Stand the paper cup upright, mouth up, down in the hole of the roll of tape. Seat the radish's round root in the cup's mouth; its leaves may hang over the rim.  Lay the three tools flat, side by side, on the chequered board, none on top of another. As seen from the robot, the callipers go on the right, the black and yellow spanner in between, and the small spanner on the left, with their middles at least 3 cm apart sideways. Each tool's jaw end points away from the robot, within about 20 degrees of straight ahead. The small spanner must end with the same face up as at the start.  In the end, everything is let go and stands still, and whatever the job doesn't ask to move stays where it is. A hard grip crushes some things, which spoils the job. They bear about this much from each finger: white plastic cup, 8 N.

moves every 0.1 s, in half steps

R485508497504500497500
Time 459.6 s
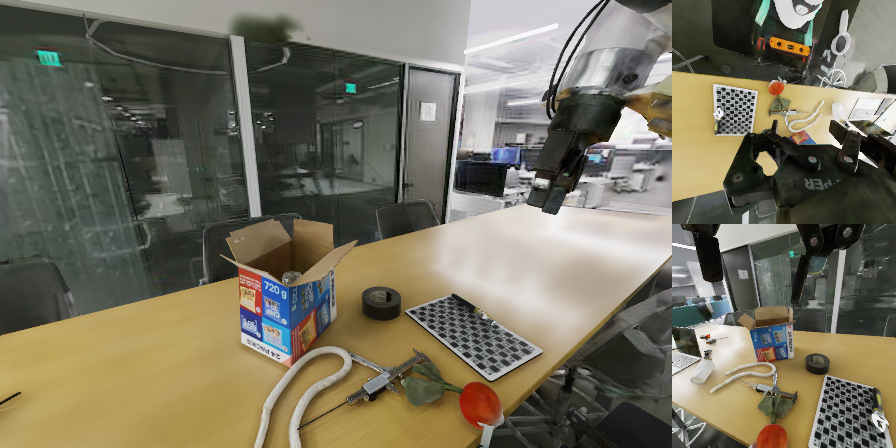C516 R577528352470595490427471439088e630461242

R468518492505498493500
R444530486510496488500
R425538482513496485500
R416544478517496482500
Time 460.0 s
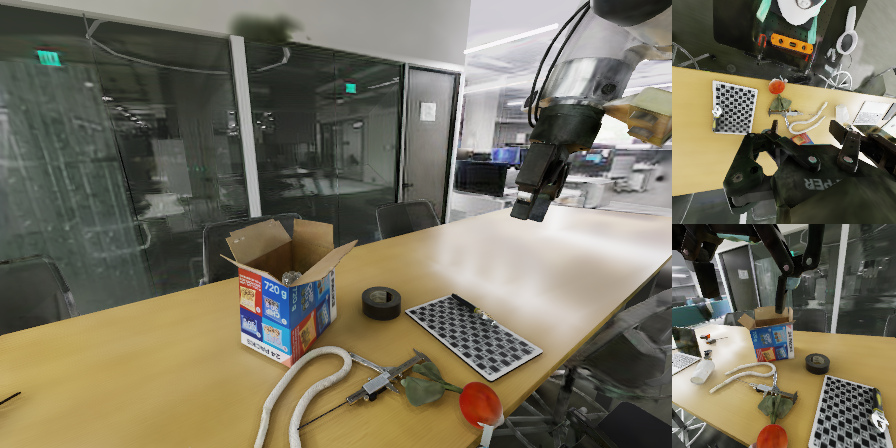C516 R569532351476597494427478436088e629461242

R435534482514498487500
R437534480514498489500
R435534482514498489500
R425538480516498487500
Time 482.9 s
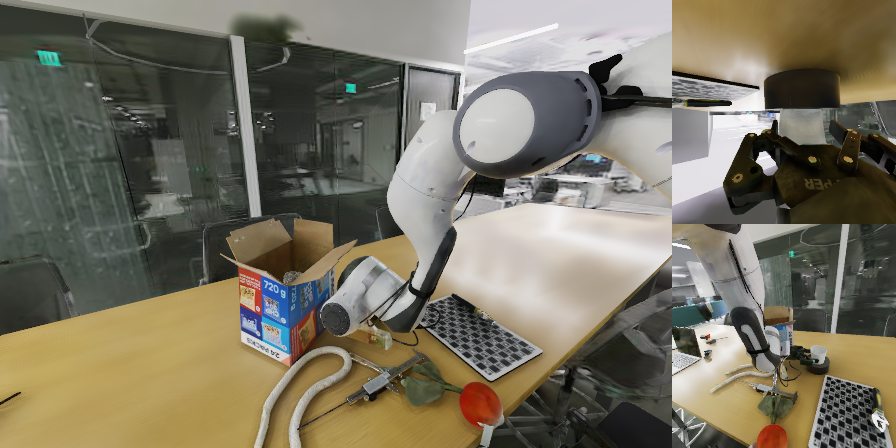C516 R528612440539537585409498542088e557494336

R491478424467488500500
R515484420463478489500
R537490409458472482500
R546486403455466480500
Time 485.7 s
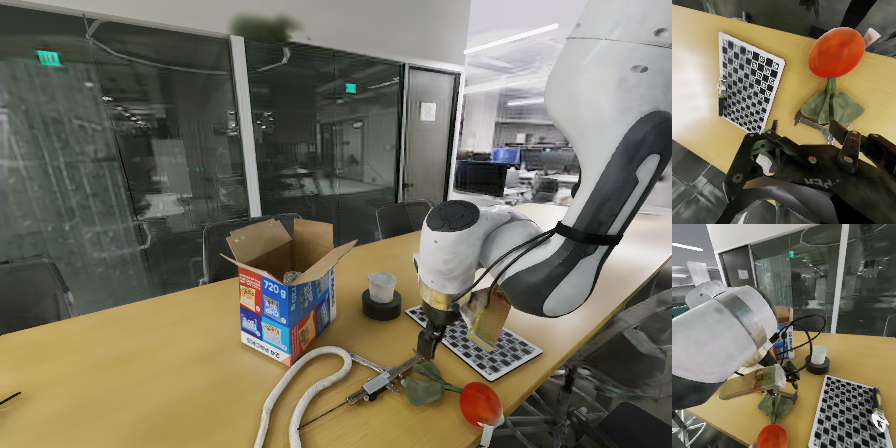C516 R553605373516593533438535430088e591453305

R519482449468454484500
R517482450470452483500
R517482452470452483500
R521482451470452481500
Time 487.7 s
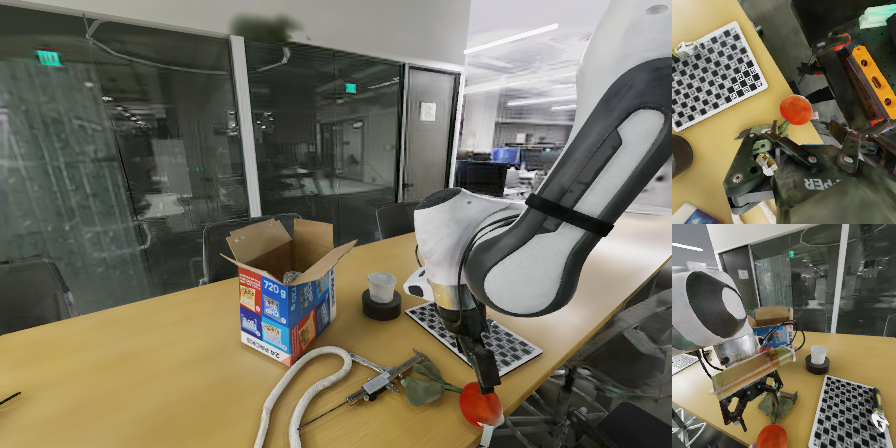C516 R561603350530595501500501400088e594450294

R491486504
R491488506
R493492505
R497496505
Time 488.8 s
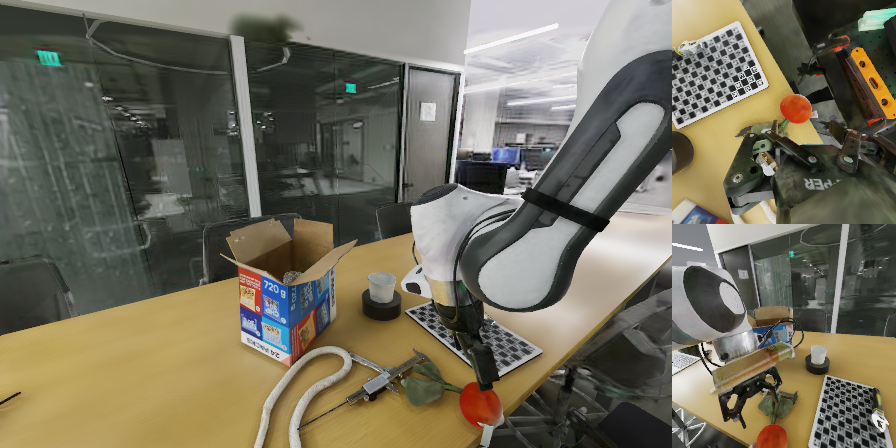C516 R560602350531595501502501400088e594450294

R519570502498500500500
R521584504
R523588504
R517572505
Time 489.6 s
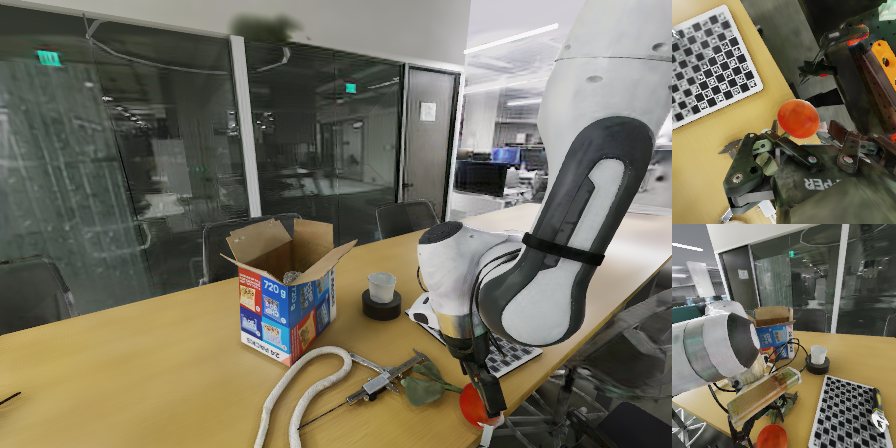C516 R565617349532595500503499400088e588455308

R503538506
R503534506500504502500
R503534506
R503534506
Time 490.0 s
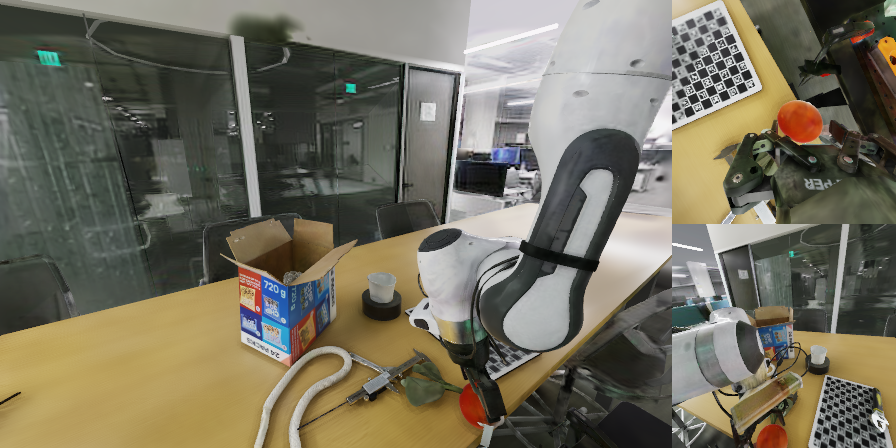C516 R566620350532595499502498400088e586456311

R503536506
R503534504
R503530504
R500524502
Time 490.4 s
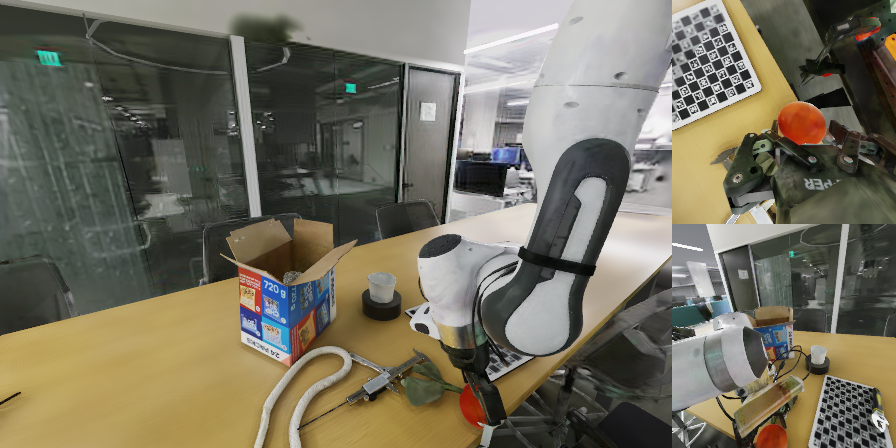C516 R567622350533594499502498400088e585458314

R498518502
R498516502
R498514502
R500514500
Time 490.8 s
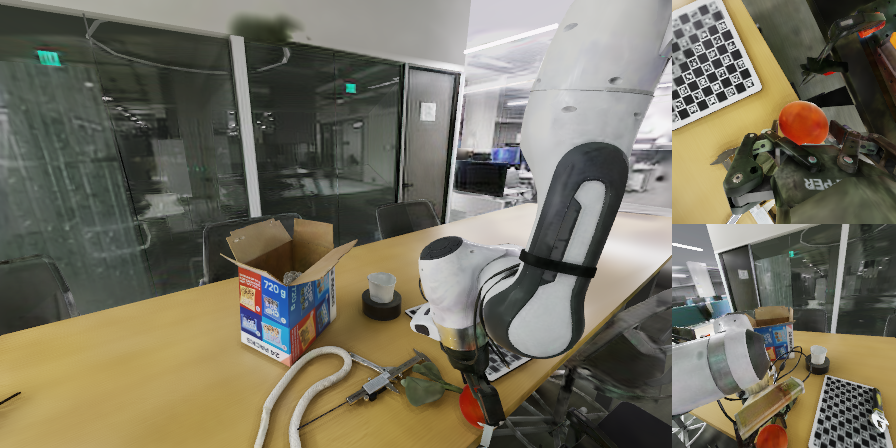C516 R566623350532595499501499400088e585458315

R500510500
R500506500
hold
hold
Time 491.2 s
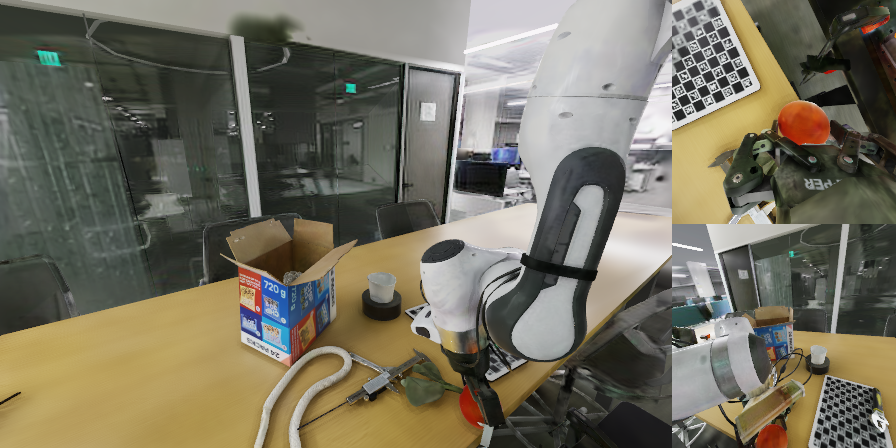C516 R566625350531595499501499400088e584459316

hold
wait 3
R500498498500500500460
R500498498500500500460
R500498498500500500460
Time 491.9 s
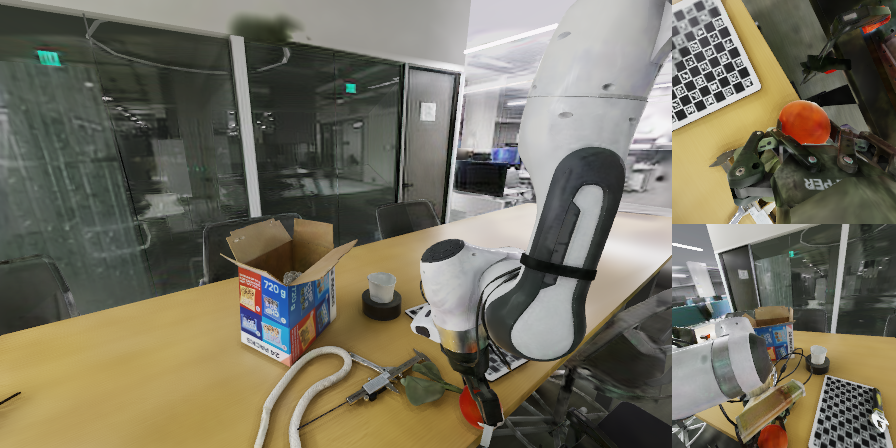C516 R566625350531595499501499400076e584459316

R500498498500500500460
R502498498500500500460
R502498498500500500460
R502498498500500500460
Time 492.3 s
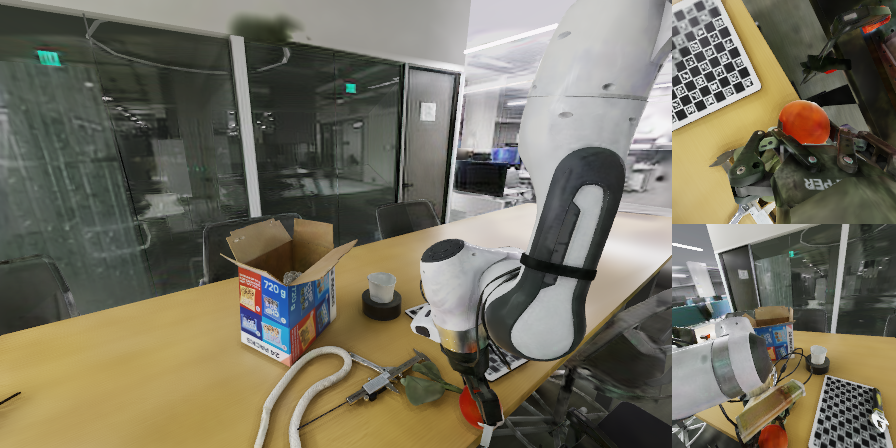C516 R566624350531595499501499400073e584459316

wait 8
R500482498
R500466498
R500436500500504502490
R502410500502506502490
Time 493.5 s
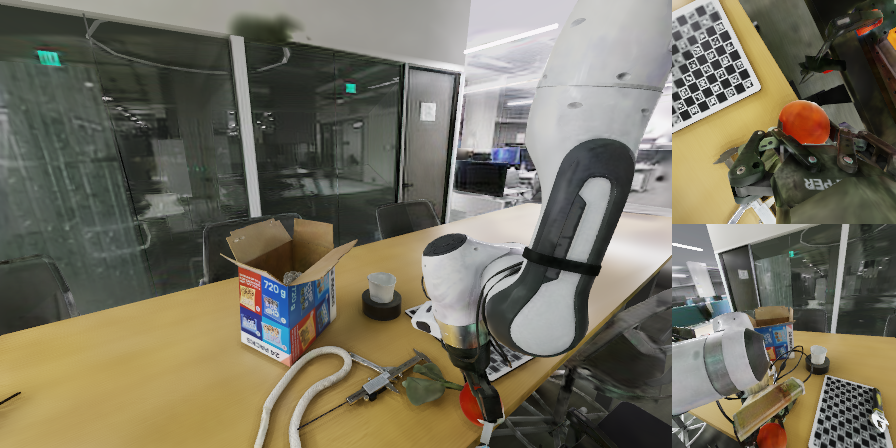C516 R566621350530595499499499400073e587457312

R497378515505516507490
R493358528506524511490
R485382550507526513490
R480414565506522511490
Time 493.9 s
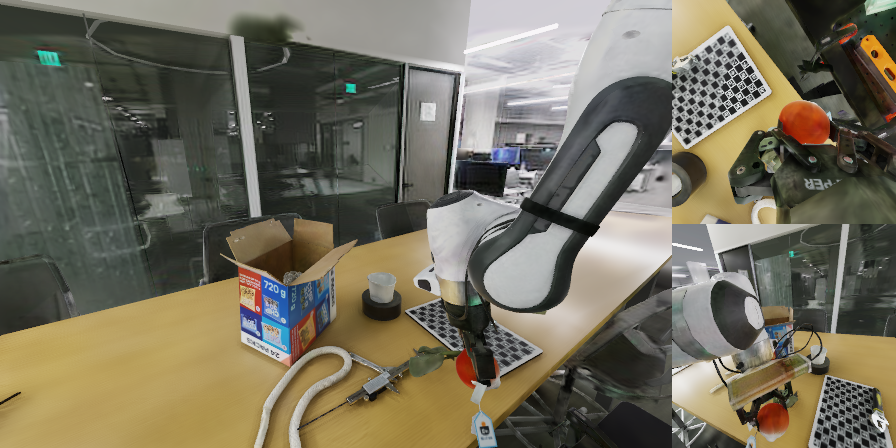C516 R564604356525597500486503401073e594450298

R474448574504520509490
R475476560499514506490
R469488569497516507490
R464494578496516509490
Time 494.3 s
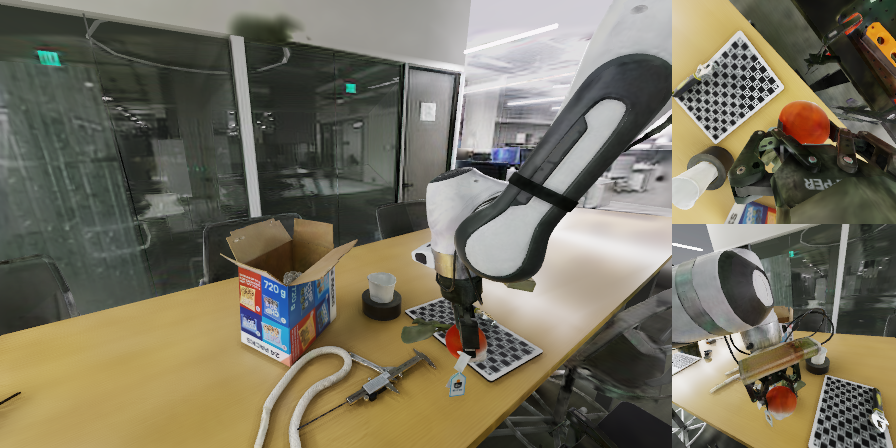C516 R561598365520598502477507403073e595450296

R461494591496520509490
R466500576495514507490
R464502578495514507490
R461502581495516507490
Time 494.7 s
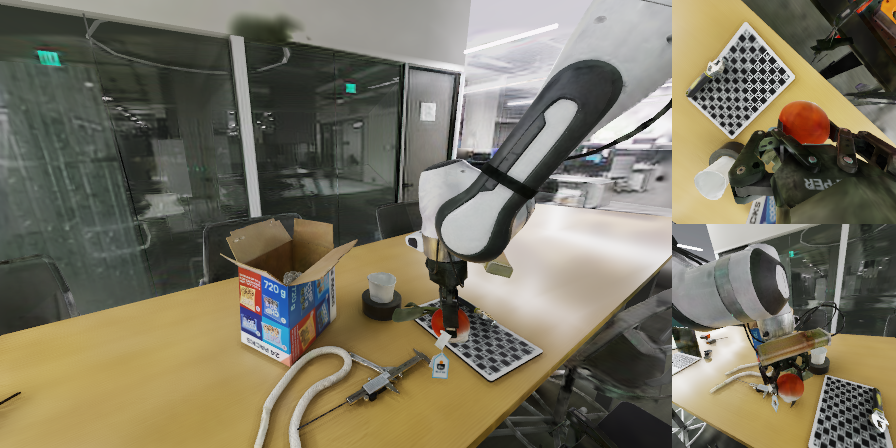C516 R558596376516599502468507405073e594451301

R457498592498518509490
R464500576497516507490
R460502579497516507490
R457502582497520507490
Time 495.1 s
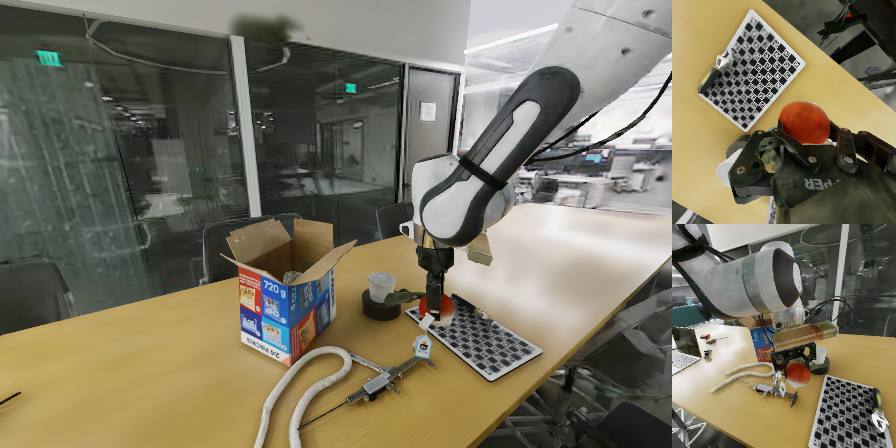C516 R554594386512599503462507408073e592453306

R453500591498522509490
R459502573495518507490
R458504577498520509490
R455504580500522510490
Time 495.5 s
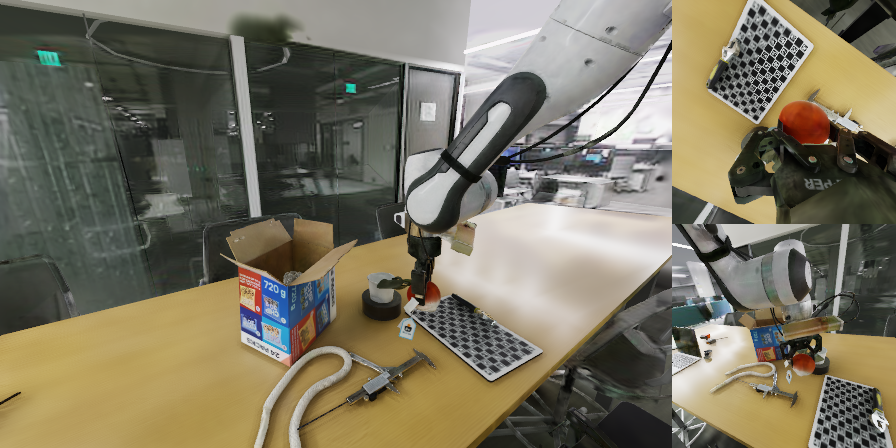C516 R549592398508600504452507413073e590456312

R448502590500524512490
R455506574500520510490
R452508579500520512490
R449508581501522514490
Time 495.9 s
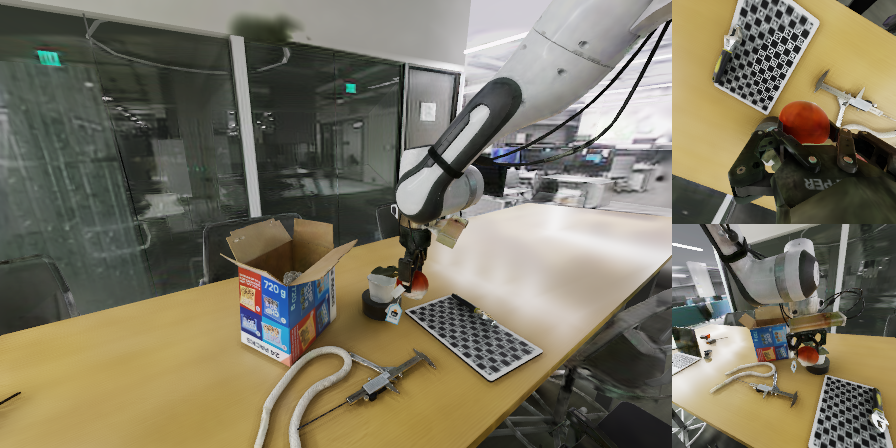C516 R545590409503600507443507418073e589458317

R445506592503524516490
R450508577502520512490
R446510580503520514490
R441510585503522516490
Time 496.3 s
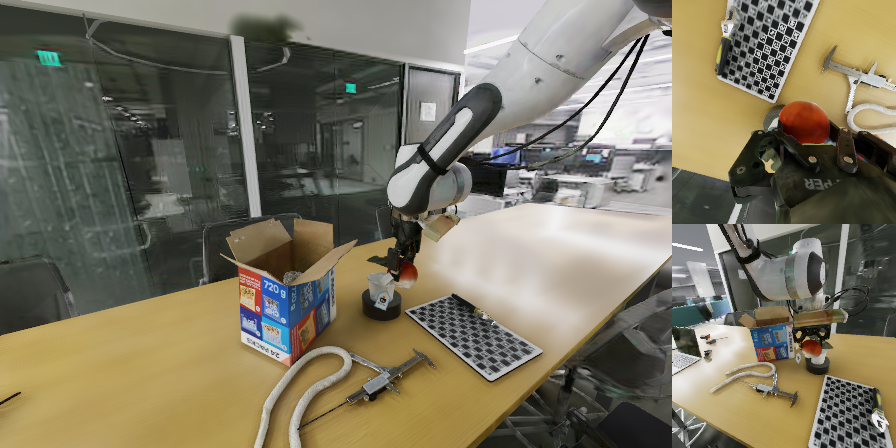C516 R540588419498599510434506425073e588462322

R437508594505524517490e464548554
R446510578503518514490e466544547
R452516577504518511490
R455518572504516511490
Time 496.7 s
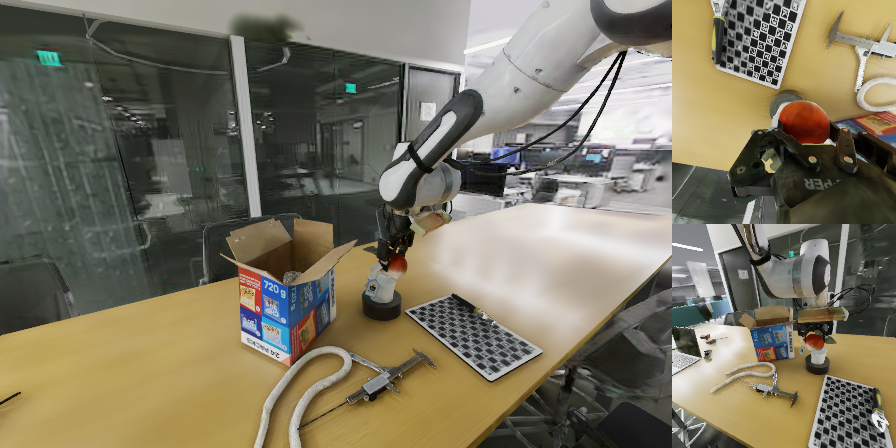C516 R536586430493599513427504432073e586465327

R456518568504516511490
R459520561504514509490
R462520554502512508490
R466520543501510506490
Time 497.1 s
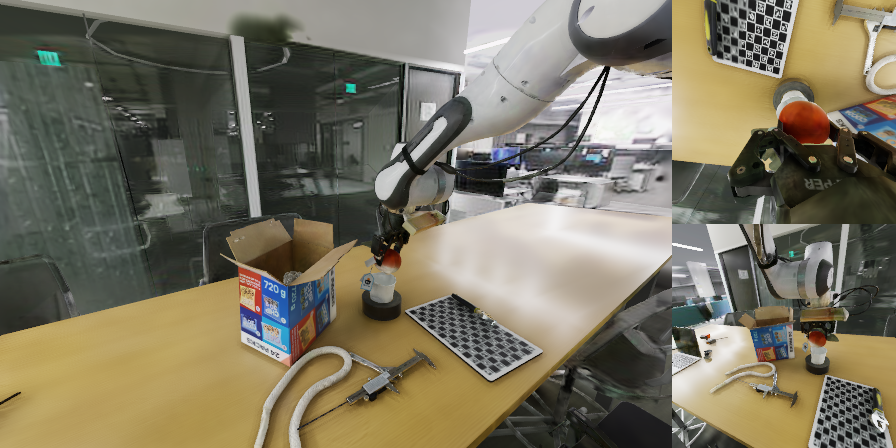C516 R533586437490598516423502437073e584468330

R472522536501508506490
R479526531501508506490
R483528528501506506490
R485528527501506506490
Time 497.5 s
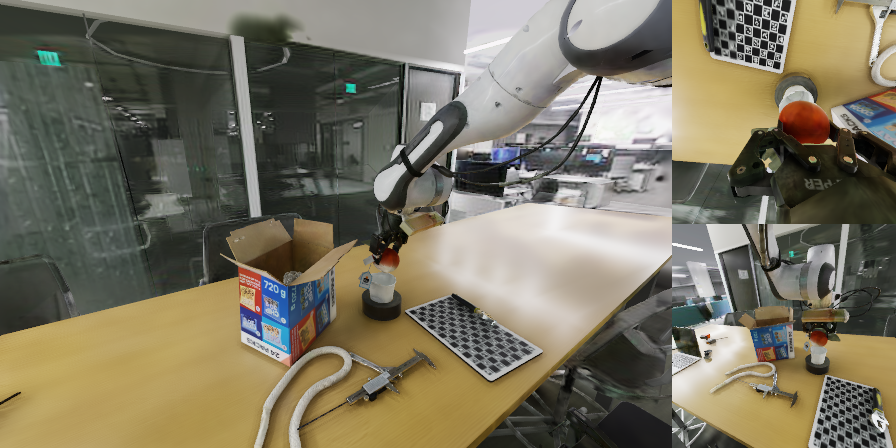C516 R533587440488598518420502439073e584470332

R487528529501506506490
R487526527501506504490
R486524521
R483522516
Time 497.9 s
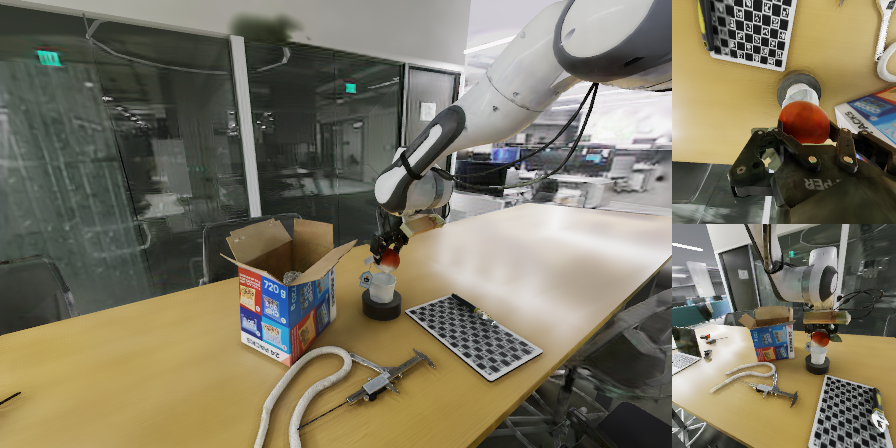C516 R533588442488597519419501441073e584471333

R482520514
R482518512
R482518512
R483516509
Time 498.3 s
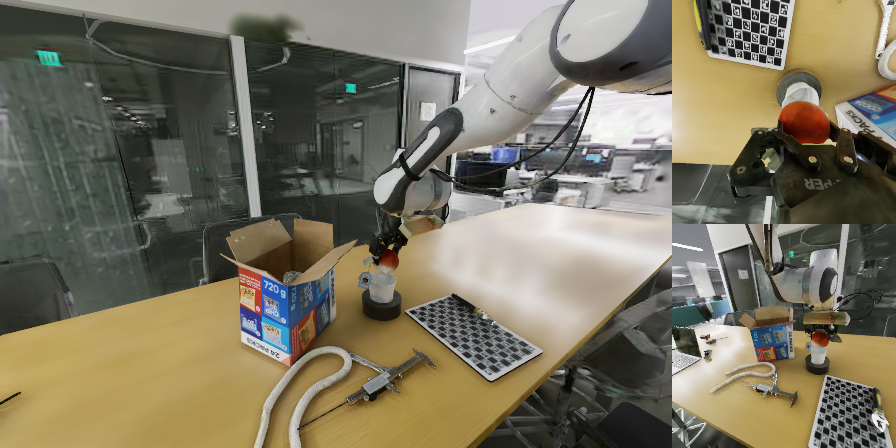C516 R532589443487597519419500442073e583472334

R487514507
R491508504
R496502503
hold
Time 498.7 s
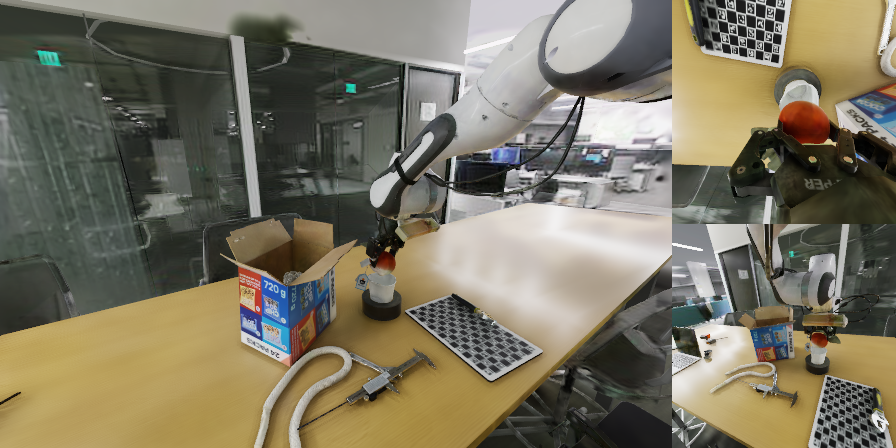C516 R530591444487597519418500442073e582474335

R504494499
R504496497
R503496495
R503498495
R503498495
R503498495
R503498495
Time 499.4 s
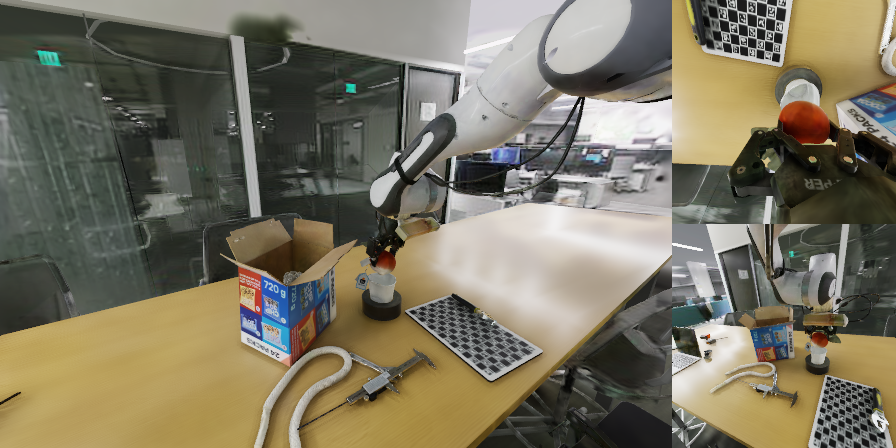C516 R531591444487597519418500442073e581474335

R503498495
R503508493
R502518491
R502528491
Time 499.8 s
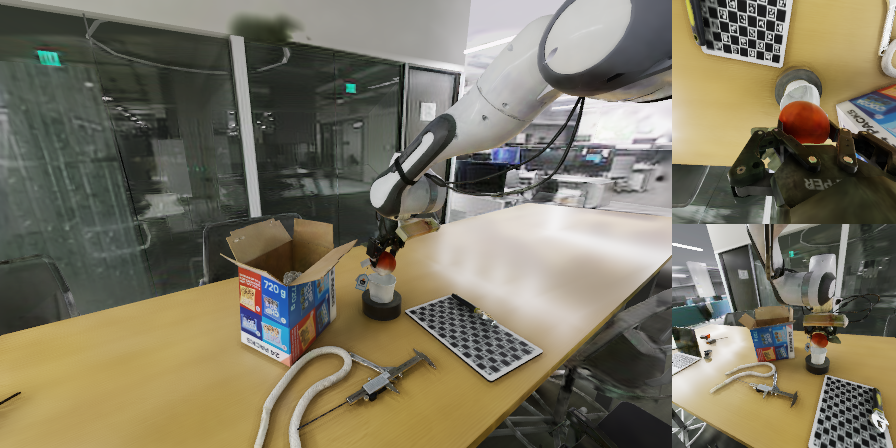C516 R531592443487597519419500442073e581474335

R501532494
R499534496498500502490
R498530500
R498528502
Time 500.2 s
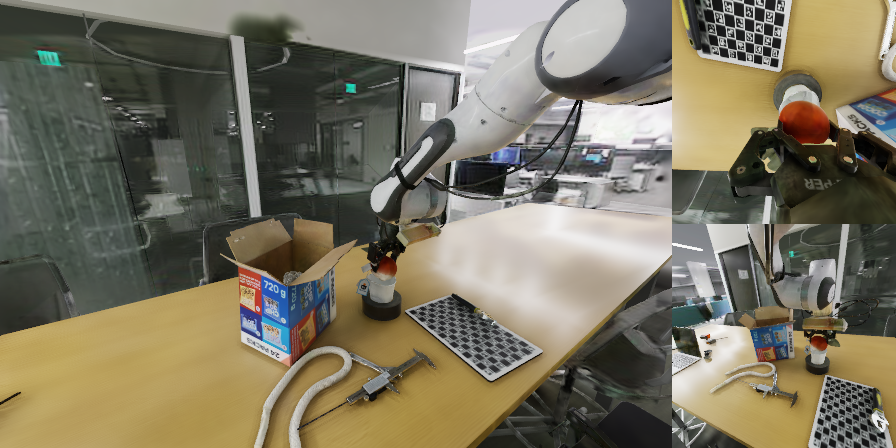C516 R531595442487598517419499442073e581475336

R497528505
R497528505
R497526505
R497522505
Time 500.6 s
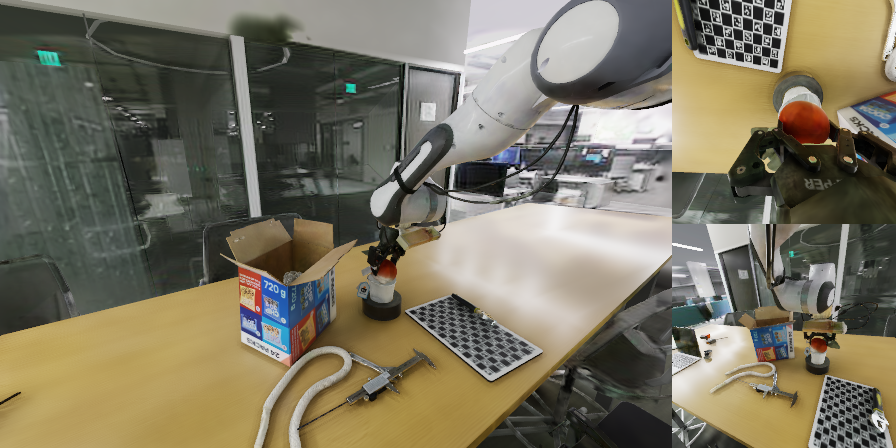C516 R531598442487598517419499442073e581476337

R497516505
R497512505
R497508505
R497508505
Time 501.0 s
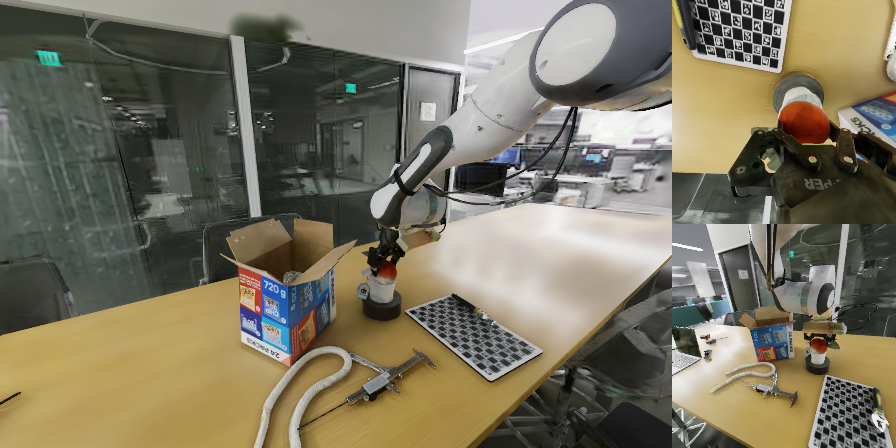C516 R531598442487598517419499442073e581476337

R496508503
R498506502
R498506498
R498506498
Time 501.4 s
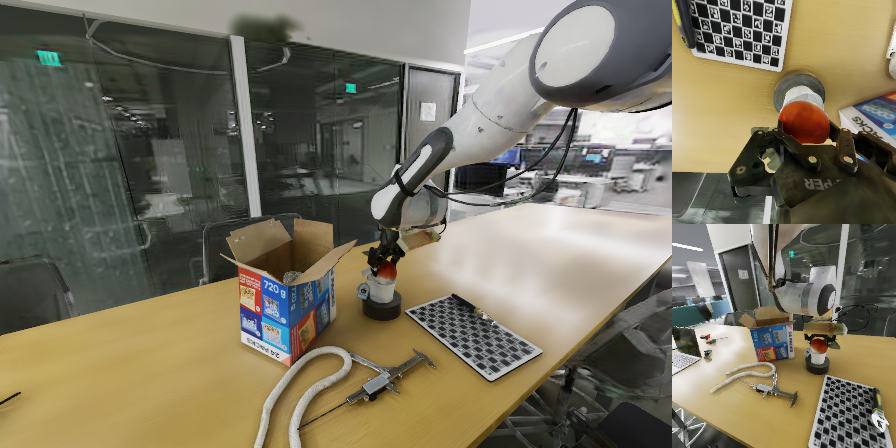C516 R532599443486597518419499442073e581477338

R497504496
R495504497
R495504497
R497504496
R498504498
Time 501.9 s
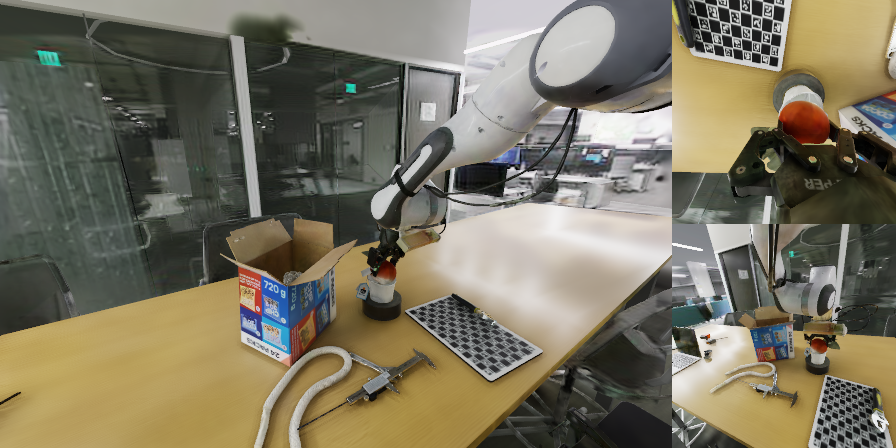C516 R531599443486597518419499442073e581477338

R500504498
R500504498
R500504498
R500504498
R500504498
R500504498
R500504498
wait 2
R500504498500500498516
R500504498500500498516
R500504498500500498516
